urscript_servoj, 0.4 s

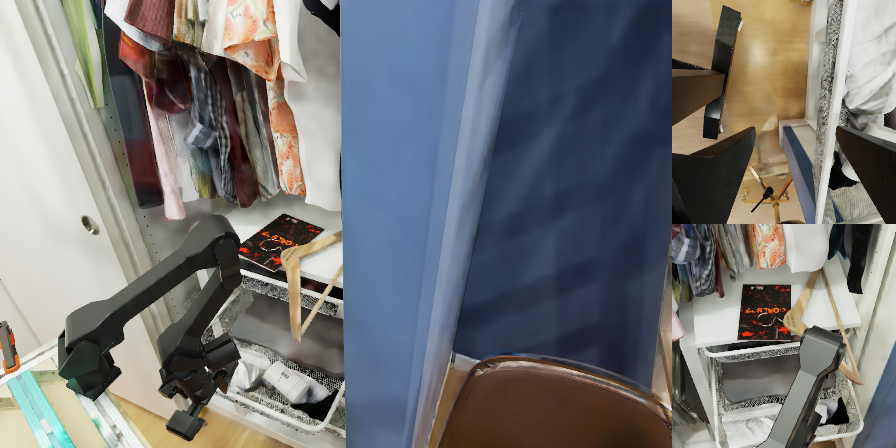R joints -37 156 23 52 -7 -127, 149 -90 -220, 19 0 -98, 98 0 19, 72. Camera -246 -594 674, 74 35 -57, 41 -91 -2
servoj([-0.6509, 2.7296, 0.3984, 0.9090, -0.1194, -2.2164])
rq_move(40)

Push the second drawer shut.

servoj([-0.6695, 2.8798, 0.4597, 1.0320, -0.1418, -2.2231])
rq_move(41)
